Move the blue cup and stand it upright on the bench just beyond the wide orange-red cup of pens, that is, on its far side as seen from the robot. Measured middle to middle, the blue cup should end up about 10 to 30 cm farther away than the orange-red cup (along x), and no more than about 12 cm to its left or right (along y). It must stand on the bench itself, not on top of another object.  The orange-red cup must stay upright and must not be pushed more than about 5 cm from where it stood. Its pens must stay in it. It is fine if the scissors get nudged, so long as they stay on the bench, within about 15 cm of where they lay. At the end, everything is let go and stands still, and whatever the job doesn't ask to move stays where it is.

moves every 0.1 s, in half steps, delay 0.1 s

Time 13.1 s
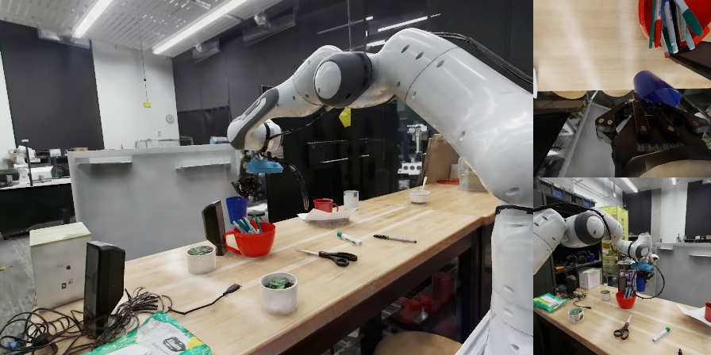C505 R476550508479597516422493438005e553466398

R468562511502498508495
R471560510502498508495
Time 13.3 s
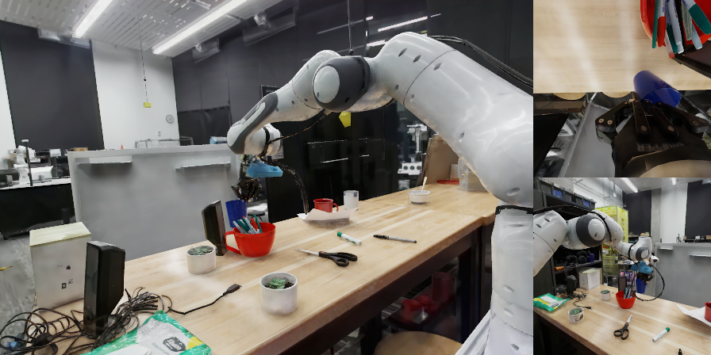C505 R476553509479597516422493438005e552467399

R473556509502498508495
R472544507502496508495
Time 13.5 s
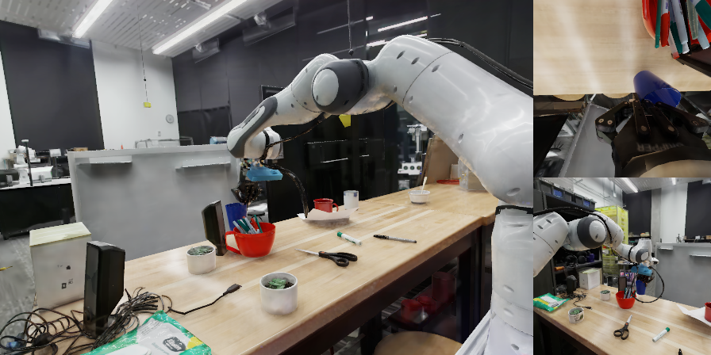C505 R476556509479596516422493438005e552469400

R474540506501496506495
R473538504501496506495
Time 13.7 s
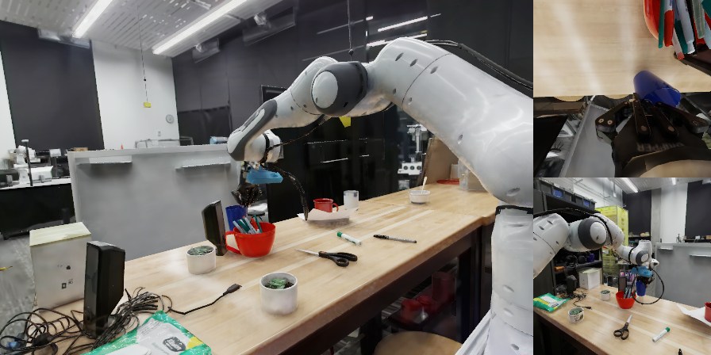C505 R476558509479596516422493438005e551470400

R474538506504496507495
R472542507504496507495
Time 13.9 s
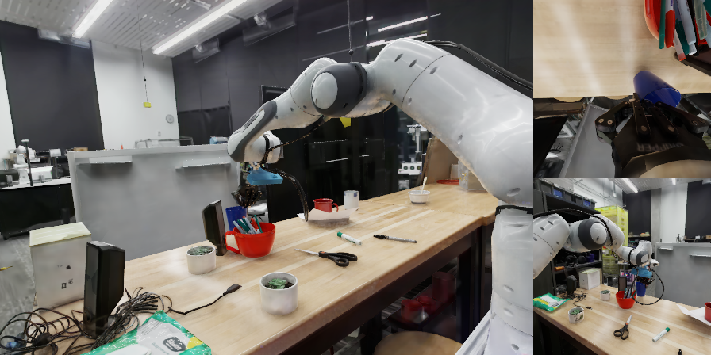C505 R476559509479597515422493438005e551470400

R474544506504496507495
R475540503501496506495
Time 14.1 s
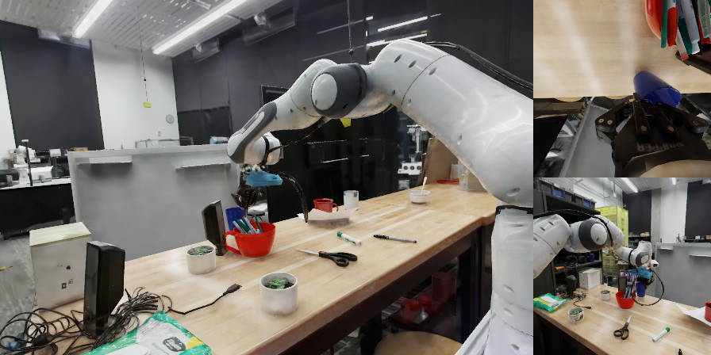C505 R475560509479596516422493438005e551471401

R477534503501496506495
R478528504501496506495
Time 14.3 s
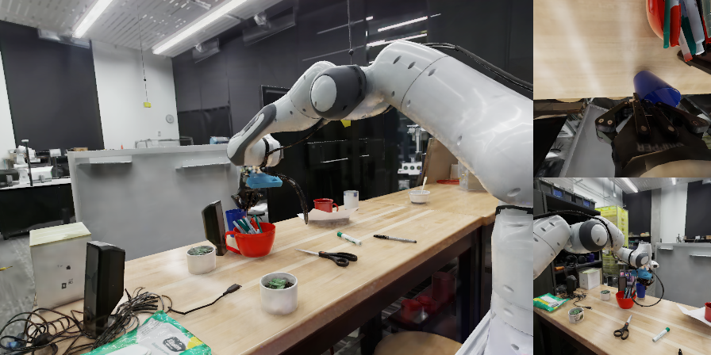C505 R475562509479596516422493438005e551471401

R476524505502496508495
R476522505502496508495
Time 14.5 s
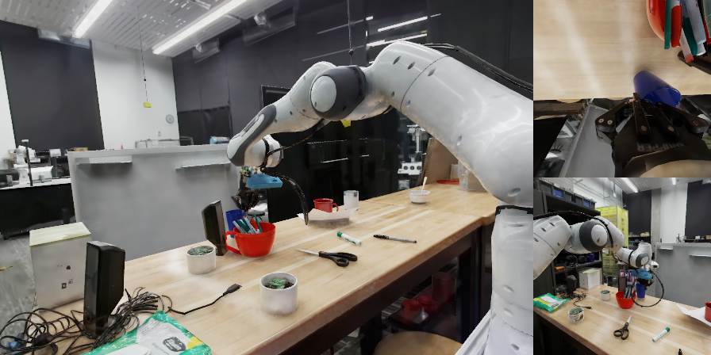C505 R475562509479596516421493438005e551471401

R476522505501496506495
R479522503503494505495
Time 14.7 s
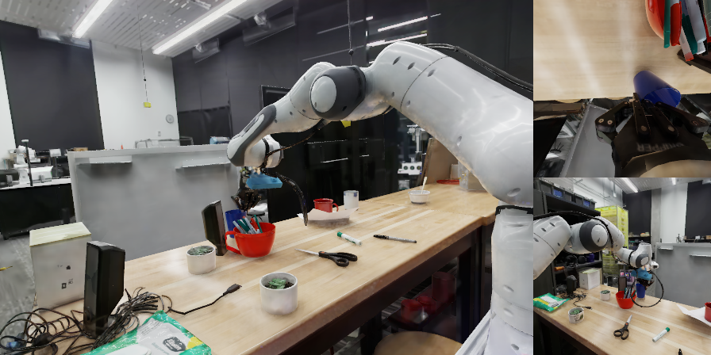C505 R474563509478596516421492439005e551472401

R485516505504496503495
R491508504
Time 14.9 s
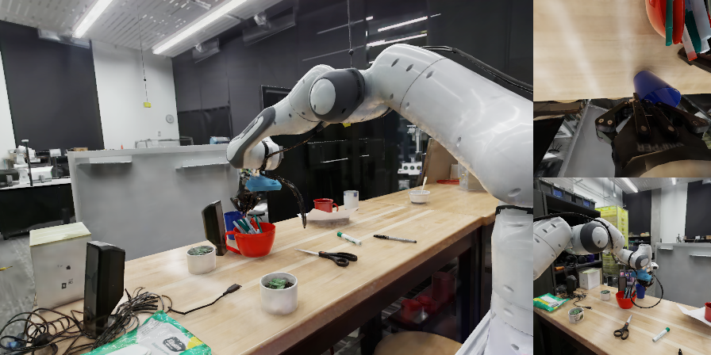C505 R473565509476596516422491438005e550473401

R495500503
hold
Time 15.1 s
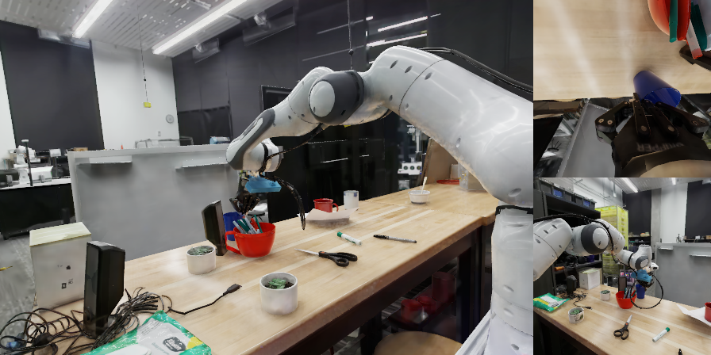C505 R472565510475596516423491437005e550474402

hold
hold
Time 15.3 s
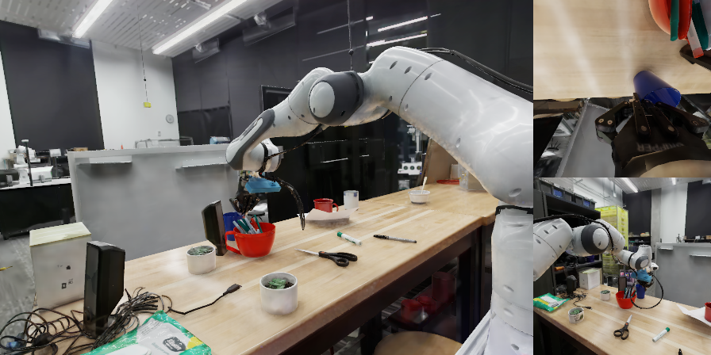C505 R472565510475595516423491437005e550474402

hold
hold
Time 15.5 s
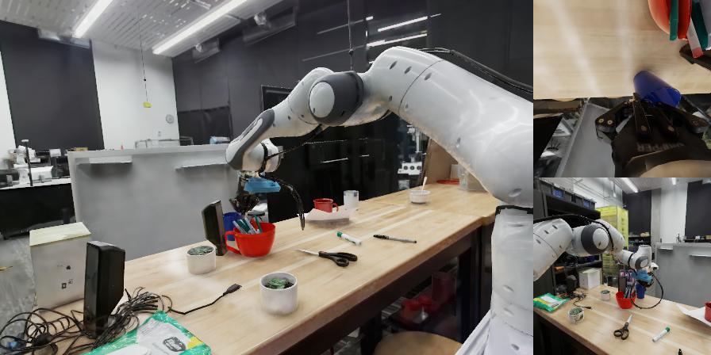C505 R472565510475595516423491437005e550474402

hold
R504500500
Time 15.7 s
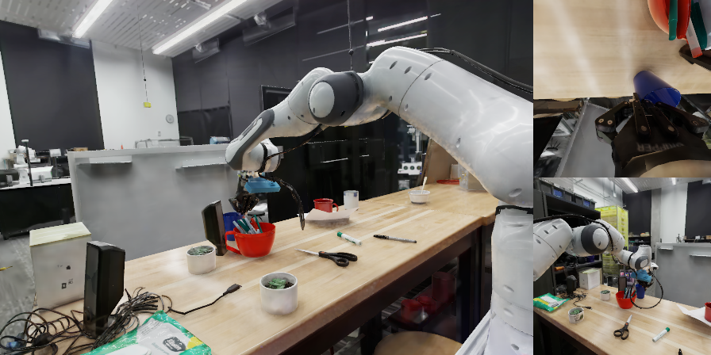C505 R472565510475595516423491437005e550474402

R504500500
R504500500499500498530
R504500500499500498530
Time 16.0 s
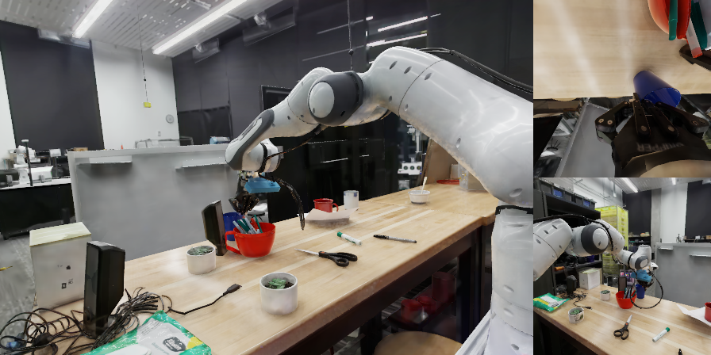C505 R472565510475596517423491437006e550474402

R504500498499500498528
R502500499498500501518
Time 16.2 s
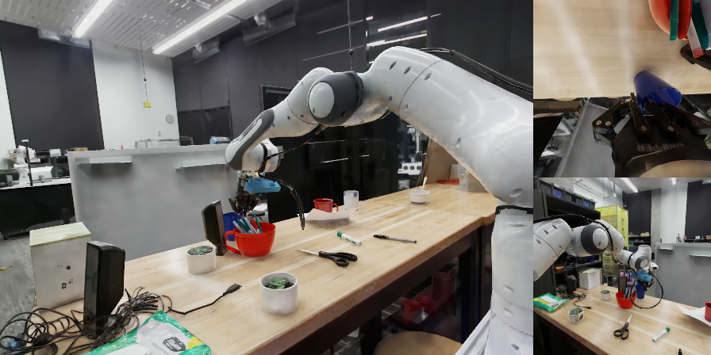C505 R472565510476596517423491437022e550474402

R501500497498500501508
hold
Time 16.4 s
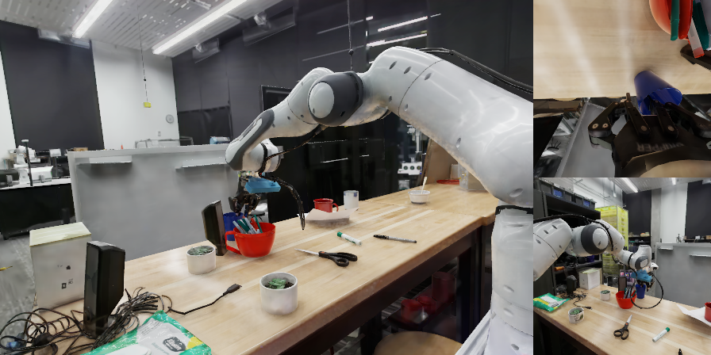C505 R472565510476596517423491437036e550474402

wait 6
R501476497499500498509
R501452497499500498509
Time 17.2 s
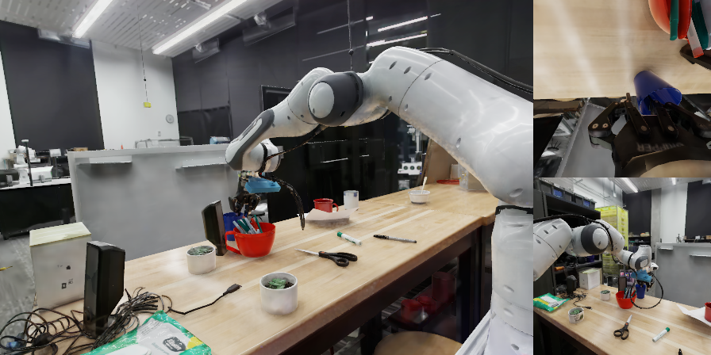C505 R472565510475596517423491437036e550474402

R501420497499500498529
R504392498499500498522
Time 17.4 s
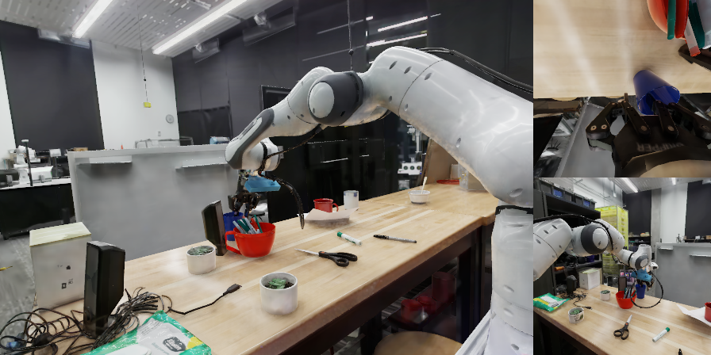C505 R471563510475596516423491437046e550474401

R507382496499500498540
R510386497499502498531
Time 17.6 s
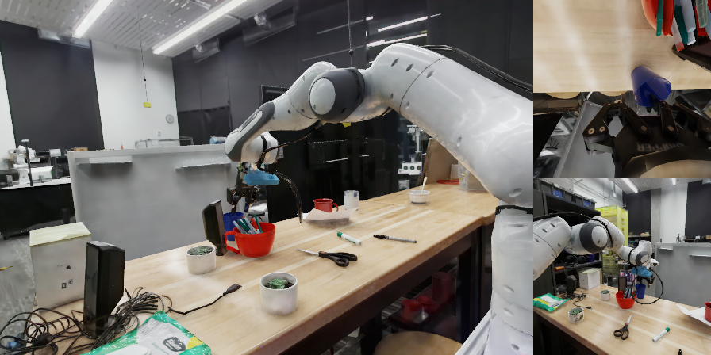C505 R471556510475595516424490436062e550472401

R512422496501502497521
R513458498500504496511
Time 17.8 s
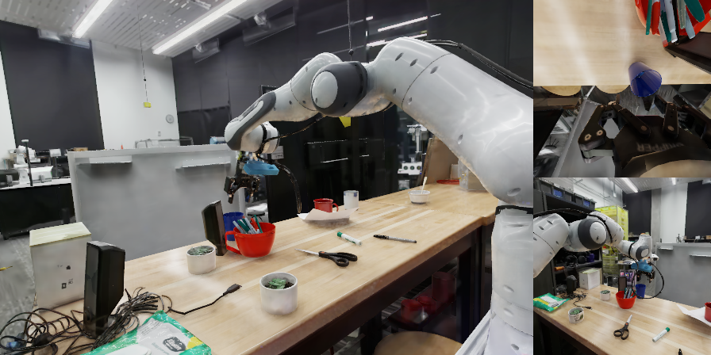C505 R471548510474595516424489436081e551469400

R513486498500504496500
R512498501500504496500
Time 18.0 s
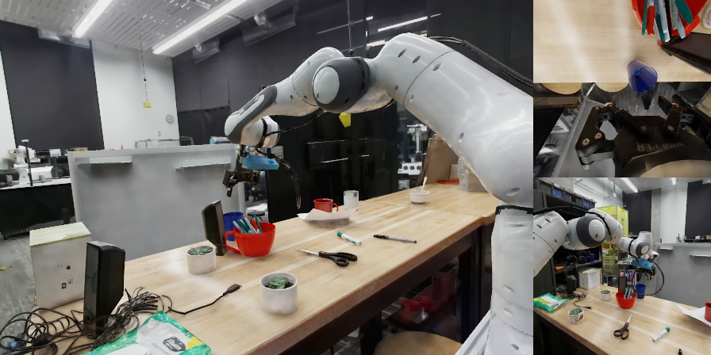C505 R471544510473595515424489436088e552468399

R512500501500504496500
R512500501500504496500
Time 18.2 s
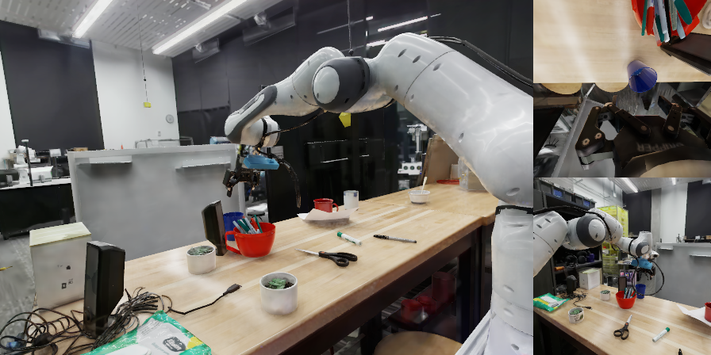C505 R471544510473595515424489436088e552467399

R510498502500504496500
R507498501
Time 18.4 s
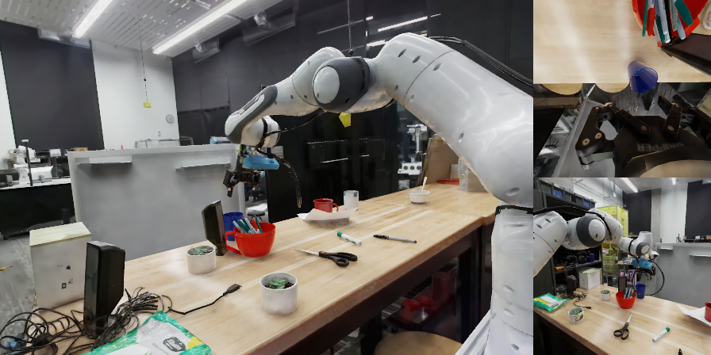C505 R471544510474595515424490436088e552467399

R504496500
R502496499
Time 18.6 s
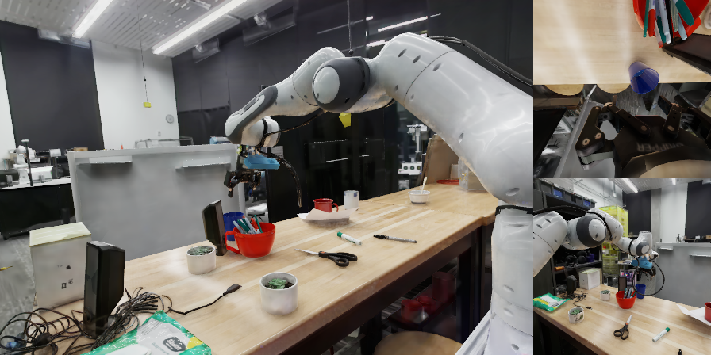C505 R472544510475596516423490437088e552467399

R499496498
R499496498
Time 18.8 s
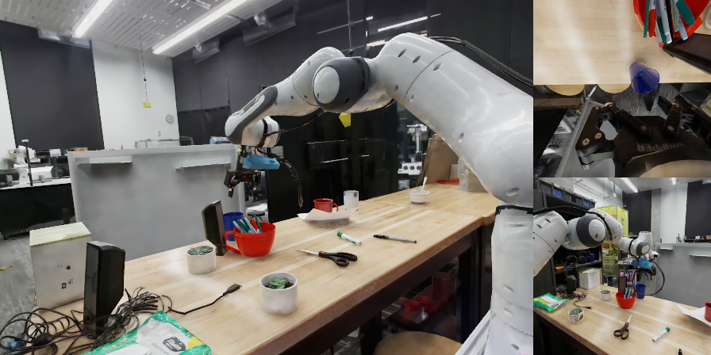C505 R472544510476596516423491437088e552467399

R499496498
R499496498
hold
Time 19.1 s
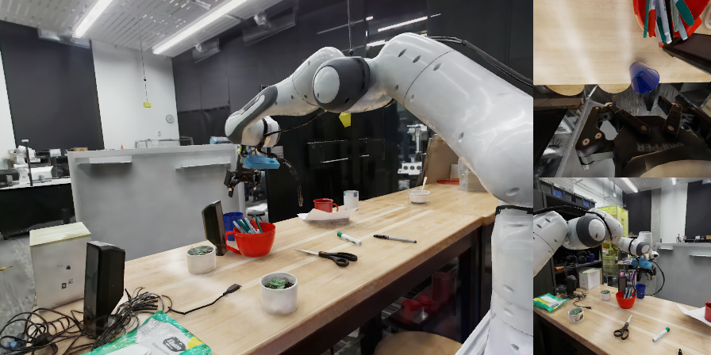C505 R472544510476596516423491437088e552467399

hold
hold
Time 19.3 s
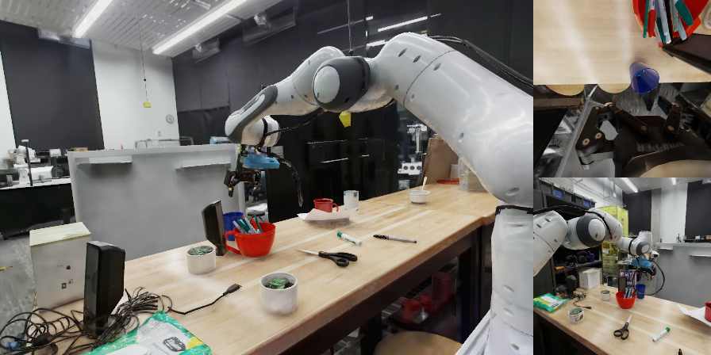C505 R472544510476596516423491437088e552467399

hold
hold
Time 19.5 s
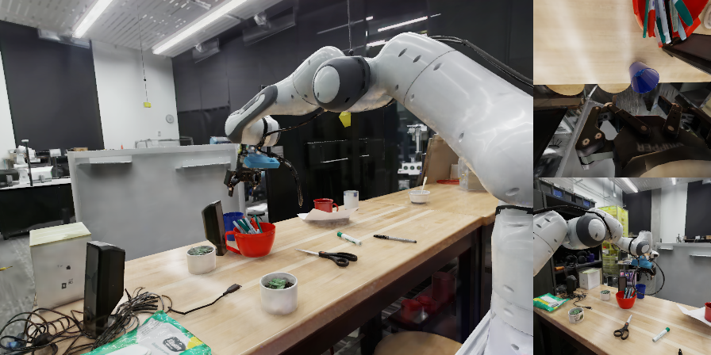C505 R472544510476596516423491437088e552467399

hold
hold
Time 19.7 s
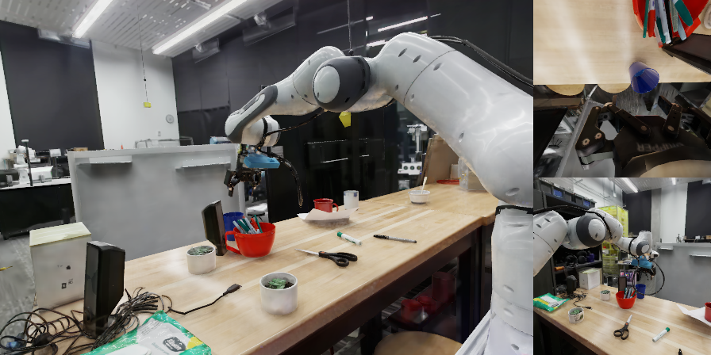C505 R472544510476596516423491437088e552467399

hold
hold
